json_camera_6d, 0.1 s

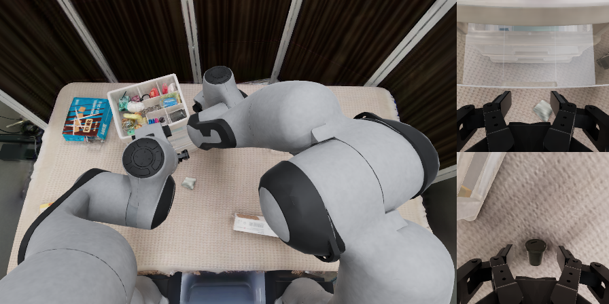R -27 -69 917, 0 38 92, 66 -69 29, 58. L -182 31 744, -12 6 99, 94 -32 13, 53. Camera 858, 1 -37 -93
{"right": {"position": [-0.027, -0.069, 0.917], "rotation": [-0.749, -0.614, 0.249, 0.663, -0.692, 0.287], "gripper": 0.058}, "left": {"position": [-0.182, 0.031, 0.744], "rotation": [-0.322, -0.947, 0.024, 0.940, -0.316, 0.130], "gripper": 0.053}}

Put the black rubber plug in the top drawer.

{"right": {"position": [-0.029, -0.067, 0.928], "rotation": [-0.749, -0.616, 0.244, 0.663, -0.694, 0.283], "gripper": 0.018}, "left": {"position": [-0.180, 0.040, 0.740], "rotation": [-0.324, -0.945, 0.045, 0.940, -0.316, 0.129], "gripper": 0.060}}
